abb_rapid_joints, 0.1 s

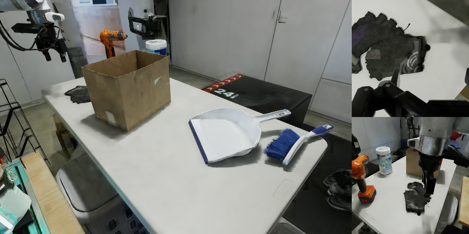R joints 50 9 3 -108 -2 118 25, 365 474 167, 0 0 -100, -47 88 0, 89. Camera 144 -595 438, 56 63 -54, 73 -68 -3
MoveAbsJ [49.5,8.6,3.2,-108.3,-1.8,117.8,24.8], vmax, fine, tool0;
g_MoveTo 88.8;

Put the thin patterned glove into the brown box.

MoveAbsJ [49.5,8.5,3.2,-108.8,-1.8,118.1,24.8], vmax, fine, tool0;
g_MoveTo 88.6;
